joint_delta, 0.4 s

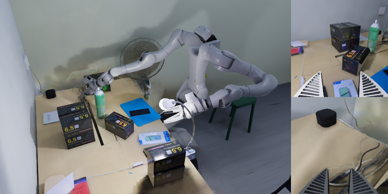R joints -31 5 8 -32 17 -25 -44, 808 -363 28, 58 -49 -64, -64 -77 2, 43. L joints 152 24 -60 -153 -54 32 -24, 375 315 213, 85 -33 -41, -37 -93 0, 75. Camera 841 1251 1062, -28 -78 -56, -94 34 0

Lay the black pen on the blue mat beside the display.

R535508528594467557528501 L500500500500500500500501
